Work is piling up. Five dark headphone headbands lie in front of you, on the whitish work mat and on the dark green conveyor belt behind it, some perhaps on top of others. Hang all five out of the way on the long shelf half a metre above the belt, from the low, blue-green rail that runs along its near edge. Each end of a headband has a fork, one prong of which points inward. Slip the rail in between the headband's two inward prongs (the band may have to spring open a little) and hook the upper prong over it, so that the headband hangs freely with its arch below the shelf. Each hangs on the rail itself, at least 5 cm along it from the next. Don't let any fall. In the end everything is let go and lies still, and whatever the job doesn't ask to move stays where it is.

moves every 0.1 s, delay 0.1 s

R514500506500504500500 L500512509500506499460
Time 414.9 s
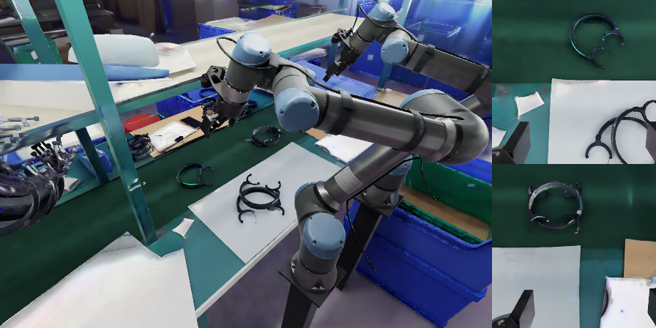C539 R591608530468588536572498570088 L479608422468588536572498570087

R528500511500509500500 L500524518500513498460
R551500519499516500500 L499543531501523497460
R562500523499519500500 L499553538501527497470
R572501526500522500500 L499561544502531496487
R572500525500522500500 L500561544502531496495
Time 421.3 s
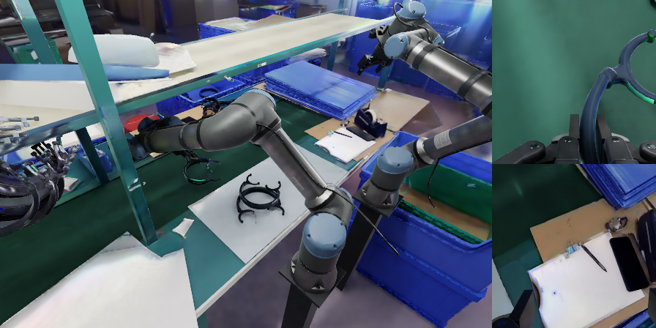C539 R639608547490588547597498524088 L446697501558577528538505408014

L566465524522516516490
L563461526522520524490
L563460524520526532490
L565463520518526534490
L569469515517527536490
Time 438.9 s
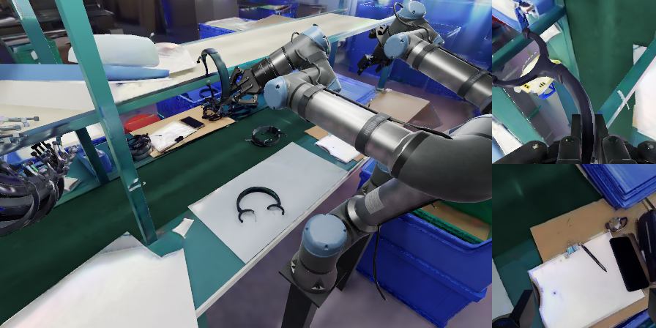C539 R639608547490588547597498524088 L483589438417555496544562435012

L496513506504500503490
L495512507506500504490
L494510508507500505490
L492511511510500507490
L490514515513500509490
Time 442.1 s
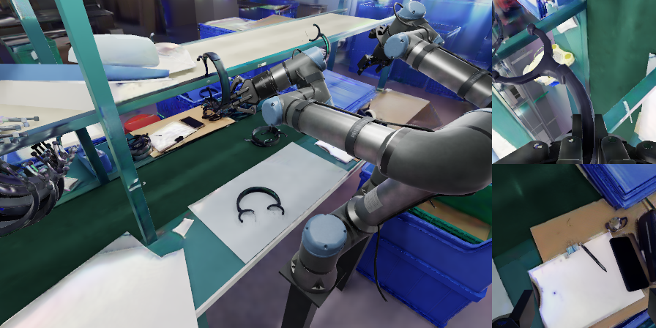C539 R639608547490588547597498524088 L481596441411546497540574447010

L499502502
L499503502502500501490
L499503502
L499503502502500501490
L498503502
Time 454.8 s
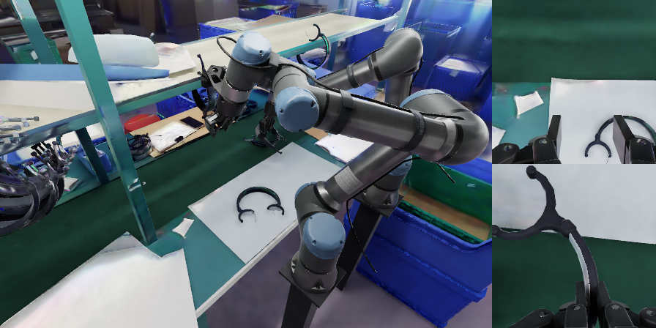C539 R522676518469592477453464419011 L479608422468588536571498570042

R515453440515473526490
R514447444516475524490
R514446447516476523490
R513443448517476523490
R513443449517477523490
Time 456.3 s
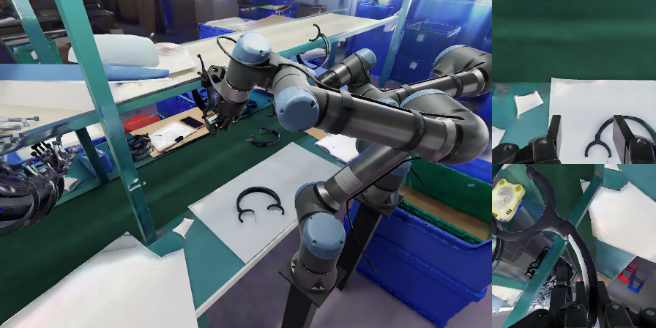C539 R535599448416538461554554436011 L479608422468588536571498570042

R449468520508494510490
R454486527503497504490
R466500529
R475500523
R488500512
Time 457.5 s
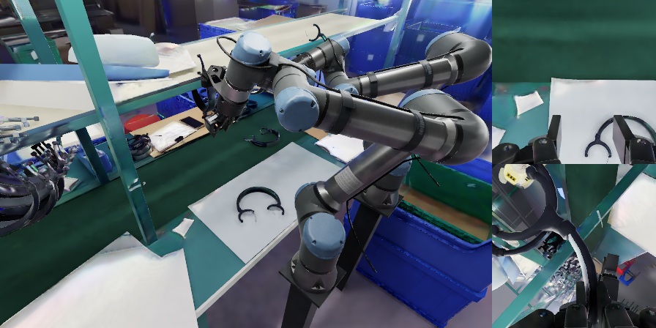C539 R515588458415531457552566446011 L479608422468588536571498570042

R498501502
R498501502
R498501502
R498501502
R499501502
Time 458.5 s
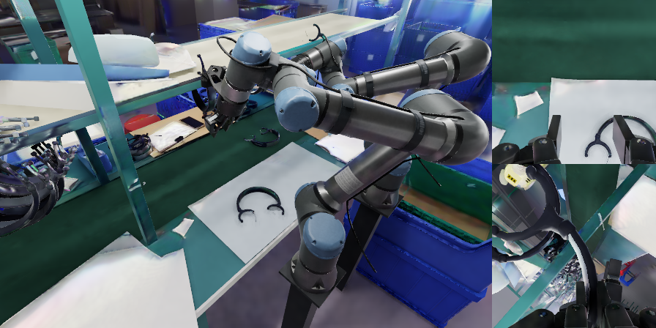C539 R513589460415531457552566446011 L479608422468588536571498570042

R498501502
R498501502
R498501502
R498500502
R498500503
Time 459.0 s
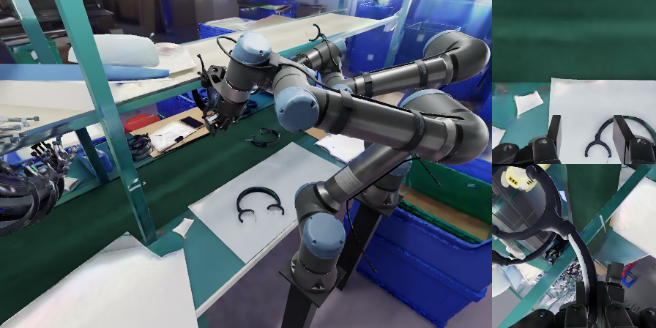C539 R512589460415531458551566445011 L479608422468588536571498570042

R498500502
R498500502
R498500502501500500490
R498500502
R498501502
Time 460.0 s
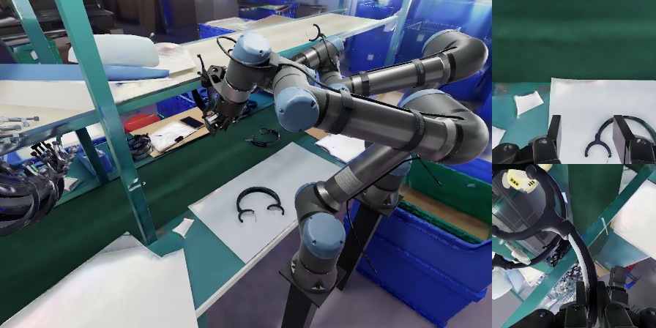C539 R511589462415532459551567446011 L479608422468588536571498570042

R499503501501500501490
R499503501
R499504501
R499504501
R499504502
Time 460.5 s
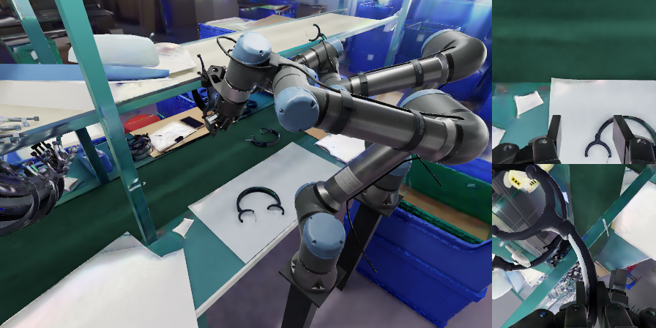C539 R510590463414531459550568446011 L479608422468588536571498570042

R499503502
R500503501
R500503501
R499504501501500501490
R499504501
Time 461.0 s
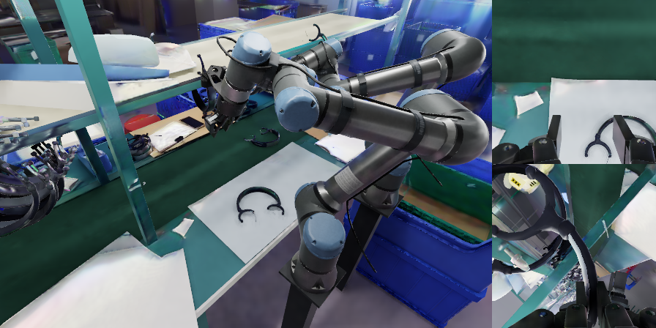C539 R510591463414531459550568446011 L479608422468588536571498570042

R499504501
R499504501
R499504501501500501490
R499504501
R499504501
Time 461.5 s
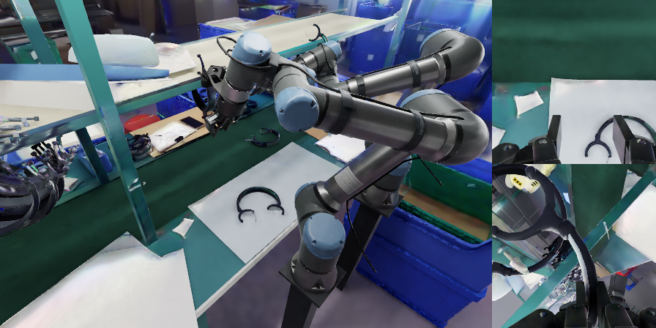C539 R509592463414530459549569447011 L479608422468588536571498570042

R499504502
R499504502501500500490
R499504502
R499503501501500501490
R499503501
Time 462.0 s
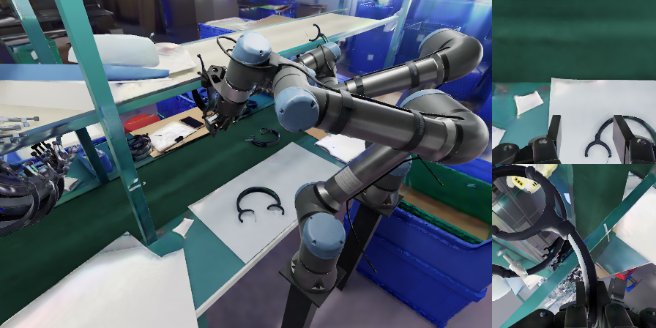C539 R509593464414530459549570448011 L479608422468588536571498570042

R499503501502500501490
R499504502
R499504502502500502490
R499503502
R498503502502500502490
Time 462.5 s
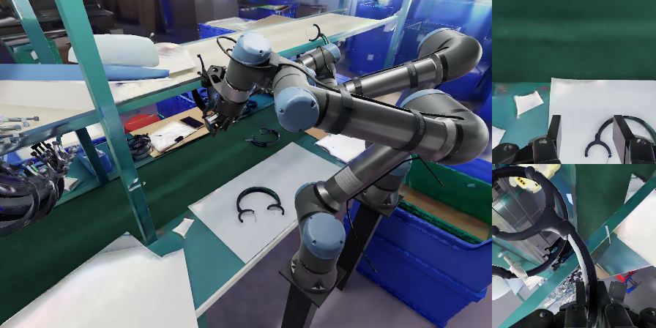C539 R508594465413529460547572450011 L479608422468588536571498570042

R498503502
R498503502502500501490
R499503502501500501490
R499502502
R499503502501500501490
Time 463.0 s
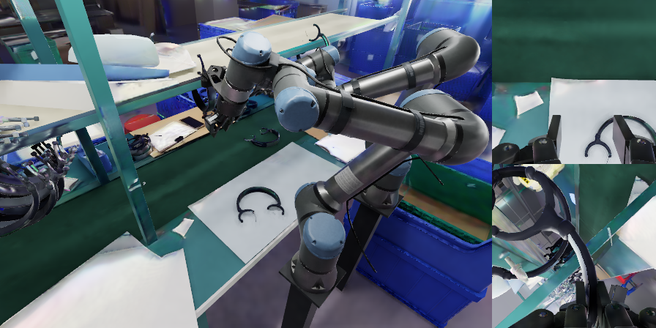C539 R508595465412528461546575451011 L479608422468588536571498570042

R499503501502500501490
R499503501
R499503502502500501490
R498503502501500502490
R498503502
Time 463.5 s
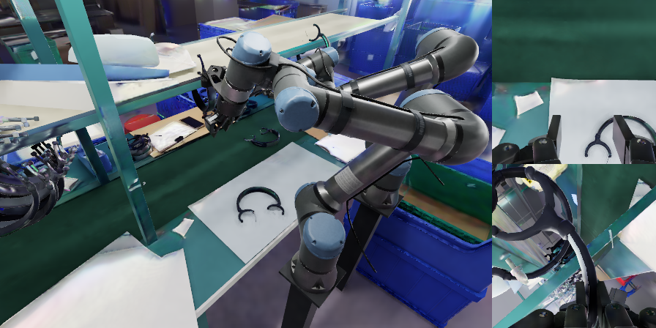C539 R507595466412527461544577453011 L479608422468588536571498570042

R499503501501500502490
R499503502
R499503502502500501490
R498503502502500501490
R499502502
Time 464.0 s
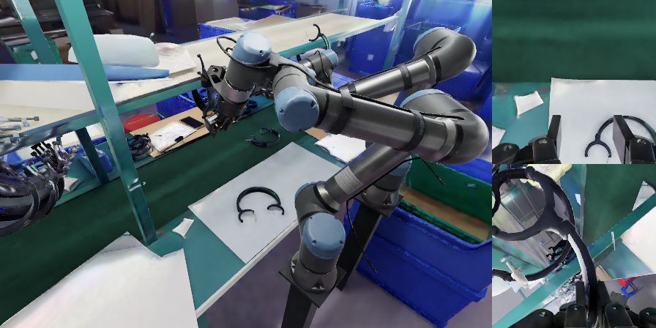C539 R506596467411526462542579455011 L479608422468588536571498570042

R498503502502500502490
R499504502
R499504501502500502490
R499503501
R499502501
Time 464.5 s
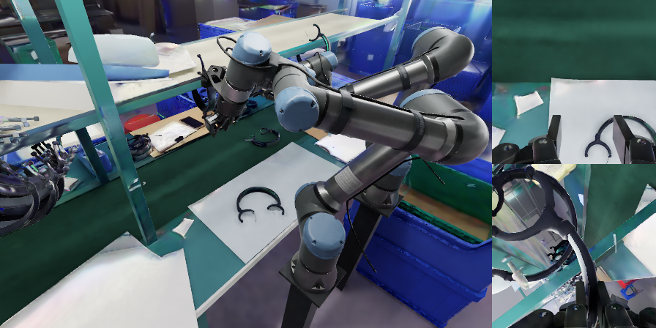C539 R506597467411524462540581457011 L479608422468588536571498570042

hold
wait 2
R496505505505500504490
R491511509510501509490
R486516514515501513490
R485517516516500514490
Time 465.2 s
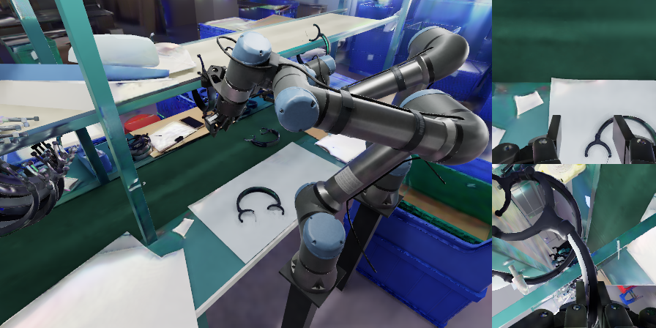C539 R504599469409521465534587464011 L479608422468588536571498570042

R483515518516500515490
R482513519516500516490
R481510520516500516490
R480510521516500515490
R480509521516500515490
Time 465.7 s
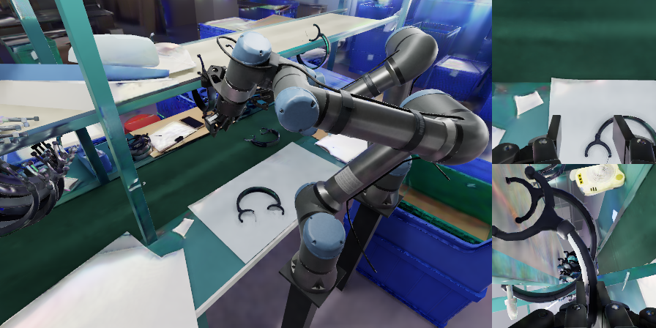C539 R496605478405507468511599487011 L479608422468588536571498570042

R479509521516500515490
R479507522516499516490
R479507522516499516490
R480506520515500515490
R481505519514500513490
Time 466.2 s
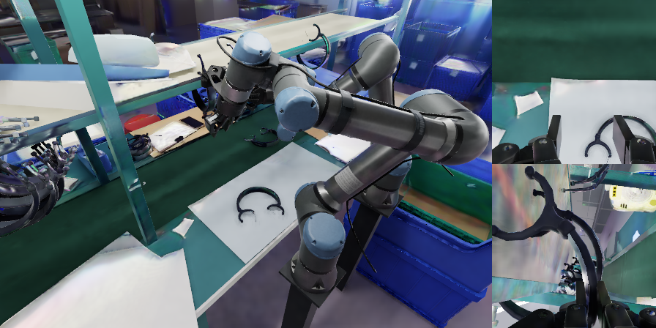C539 R486609487406491468487598512011 L479608422468588536571498570042

R484503515511500510490
R487502514509500509490
R494501507505500505490
R497501503502500502490
hold
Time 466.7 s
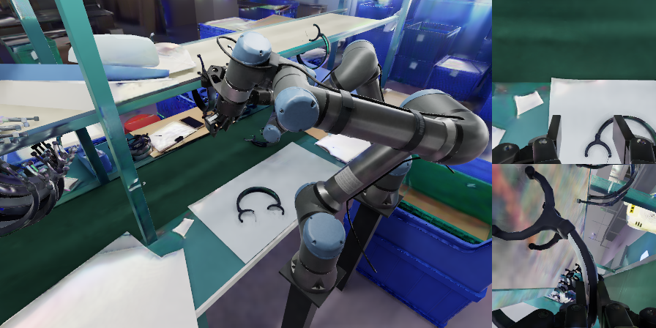C539 R481610493407483466473593526011 L479608422468588536571498570042

hold
hold
hold
R501500500500500500531
R501500500500500500531
R501500500500500500531
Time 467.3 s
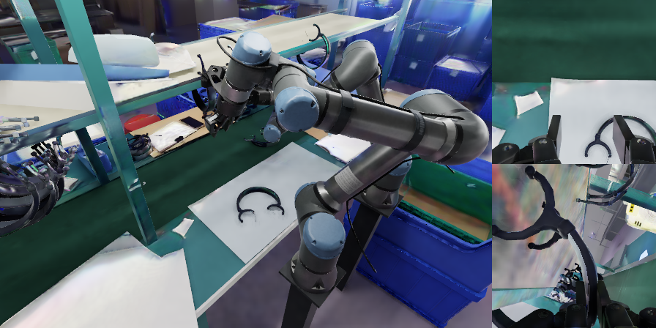C539 R481610493407484466474593526016 L479608422468588536571498570042

R500499500500500501521
R500500500500500500508
hold
hold
hold
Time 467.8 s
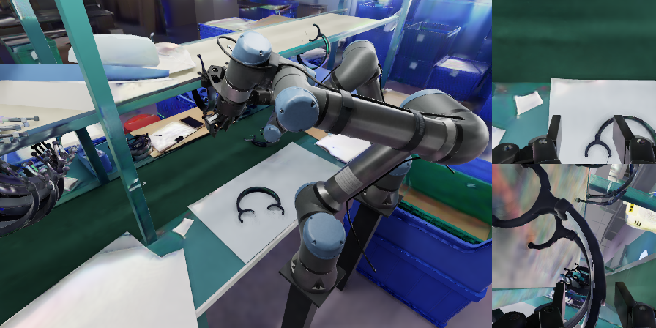C539 R481610493407484466474593526042 L479608422468588536571498570042

hold
hold
R513501510
R526502519
R543507531491503495500
R549511534481506490500
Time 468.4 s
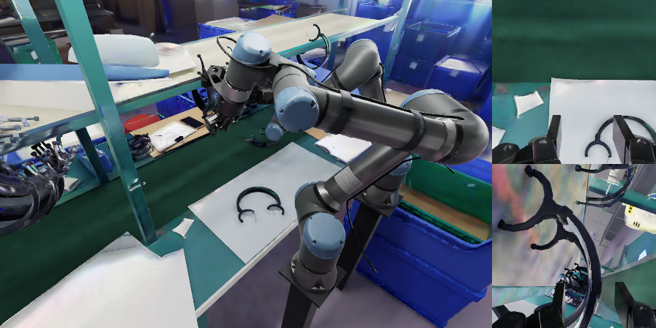C539 R486611498407484466474593526042 L479608422468588536571498570042

R540517526466510484500
R525519515459513481500
R511523502453514479500
R507523498453515479500
R503524493453516481500
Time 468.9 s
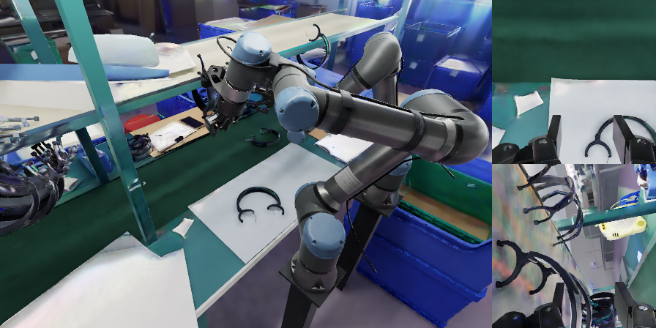C539 R500619506401497489500596473042 L479608422468588536571498570042

R502524492454517481500
R502526490454518482500
R502526488454518482500
R501527486454520483500
R501527485455521484500
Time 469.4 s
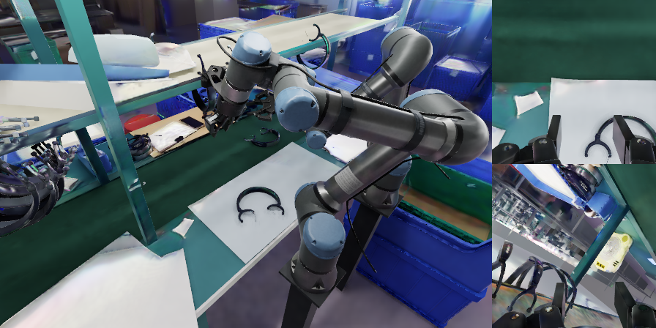C539 R501631502404526508507551414042 L479608422468588536571498570042

R502529483456523484500
R503528482456523484500
R503528481456525484500
R502526481457526484500
R502527479458528483500
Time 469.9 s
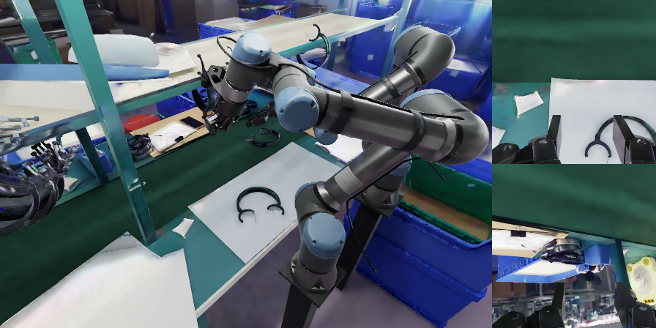C539 R502644494419558512476485404042 L479608422468588536571498570042

R503526478459528483500
R503526475460529482500
R504525475461529482500
R503526474461530481500
R504526474462531480500
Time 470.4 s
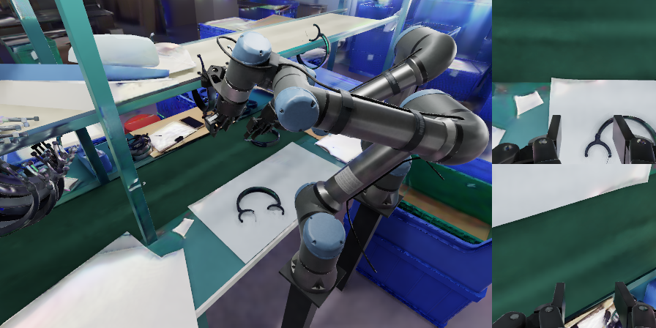C539 R503656483442581498431449449042 L479608422468588536571498570042

R503526473463531479500
R502526473463531478500
R500531471464531478500
R499533469464531477500
R495541465470527479500
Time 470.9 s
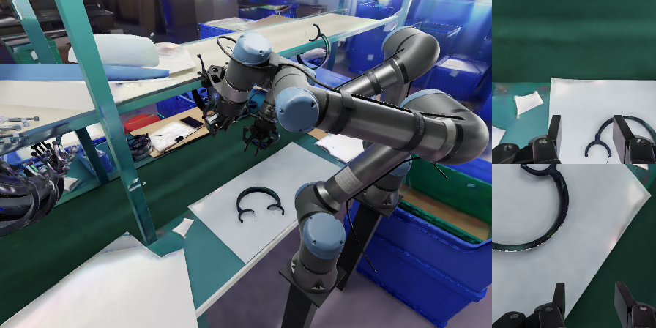C539 R504668470463588470407467517042 L479608422468588536571498570042

R491545465474523481500
R489542471485513489500
R490535478492506494500
R494519489
R498510495
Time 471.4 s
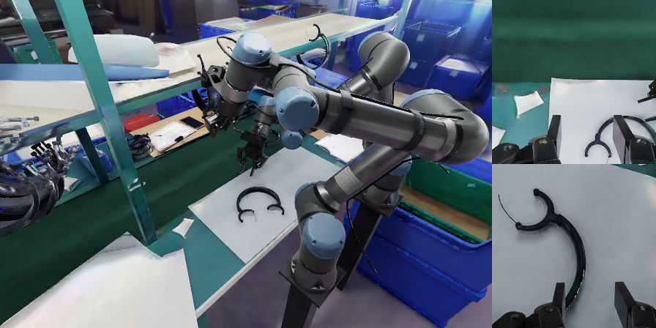C539 R501685458471584453411495546042 L479608422468588536571498570042

hold
hold
R497511494
R494522488499502499500
R490535481
R489539479499502498500
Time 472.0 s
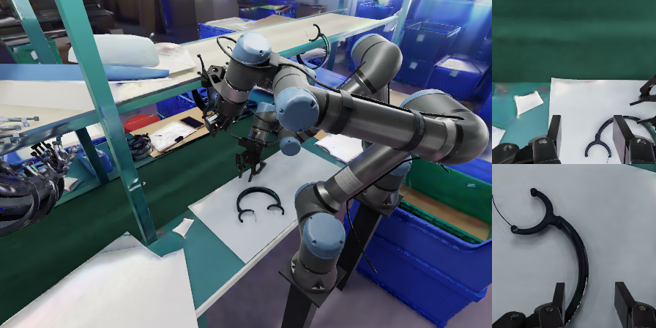C539 R499691454471583453412496547042 L479608422468588536571498570042

R490535481
R492527485
R492519490
R493517491
R494514492
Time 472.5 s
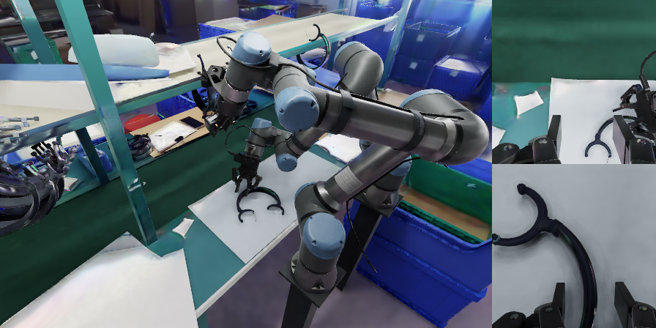C539 R495704447472584453412498548042 L479608422468588536571498570042

R495513492
R497507496500500500460
R498503498500500500460
R499500500500500501460
R499500500500500501475
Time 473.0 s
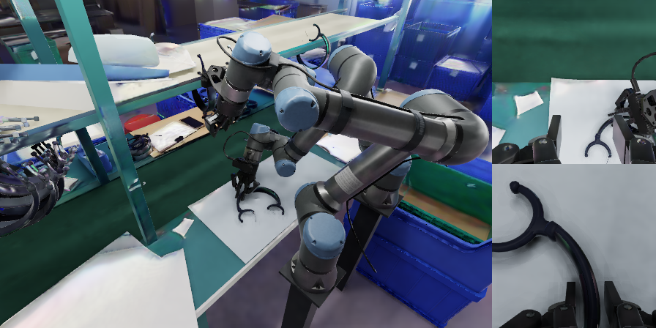C539 R494708445472584453412498548019 L479608422468588536571498570042

R499500500500500500486
R500501500500500499487
R500496500500500500487
R500492500
R500479500
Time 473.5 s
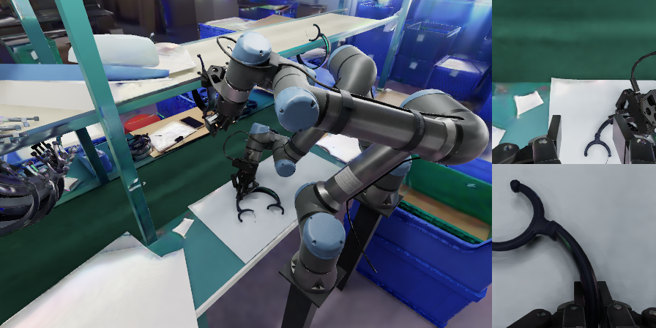C539 R494707445472583453412498548013 L479608422468588536571498570042

R500470500
R499462500
R499462500
R499475500
R499488500
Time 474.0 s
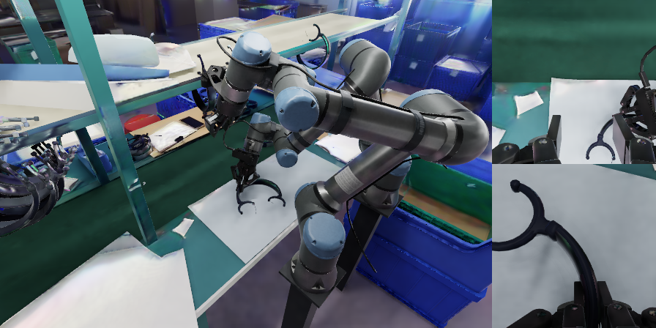C539 R494695445472583453412498548013 L479608422468588536571498570042

hold
hold
R505488504495509498490
R511478508489517496490
R522461515479530492490
R528452518474536490490
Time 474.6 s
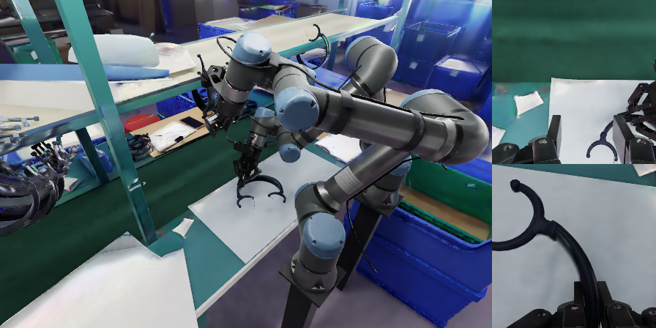C539 R496688447468580450420505559013 L479608422468588536571498570042

R536443519470541488490
R540441517470541488490
R544440515468541488490
R546440515468540489490
R547440514466539489490
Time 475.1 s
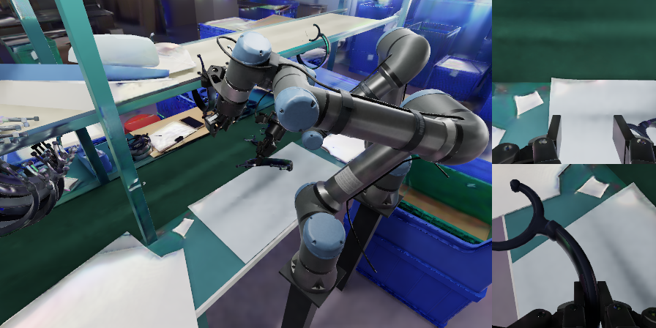C539 R513663455446562443472550582013 L479608422468588536571498570042

R546440515466538490490
R543440515464538491490
R541441516464537493490
R533440518463536495490
R526438520462534497490
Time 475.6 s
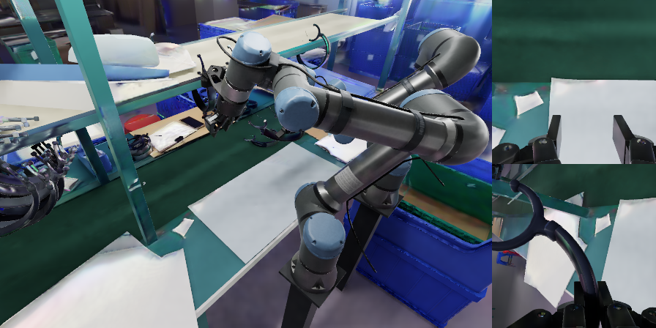C539 R532635462421542454522588543013 L479608422468588536571498570042

R506435525463532500490
R492434529464530502490
R476448533473522503490
R470463535481515503490
R471484530492506501490
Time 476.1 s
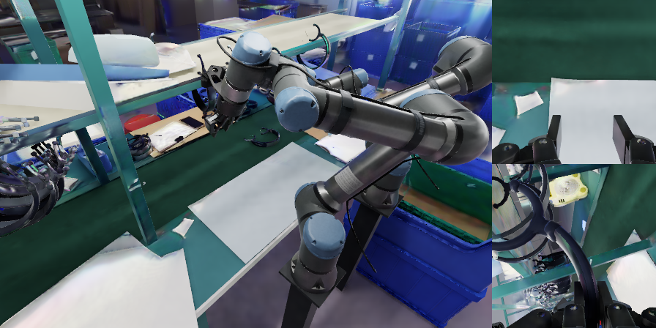C539 R531609474405522477527595481013 L479608422468588536571498570042

R478493523497503500490
R489500512
R495501505
hold
hold
